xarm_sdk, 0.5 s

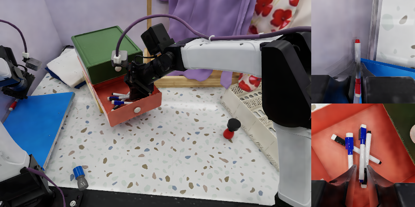R 324 119 117, 0 78 -63, 99 9 11, 22. L 367 580 24, 51 46 -72, 6 -86 -50, 8. Camera -111 8 568, 66 4 -75, 8 -100 2
right.set_servo_cartesian([324.1, 119.3, 116.8, 170.3, -50.2, 102.9])
right.set_gripper_position(214)
left.set_servo_cartesian([366.6, 579.6, 23.6, -145.1, -27.9, -14.4])
left.set_gripper_position(81)

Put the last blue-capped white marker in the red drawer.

right.set_servo_cartesian([305.8, 84.0, 218.9, 161.1, -51.9, 97.0])
right.set_gripper_position(217)
left.set_servo_cartesian([361.0, 578.1, 10.6, -146.0, -26.6, -14.5])
left.set_gripper_position(0)
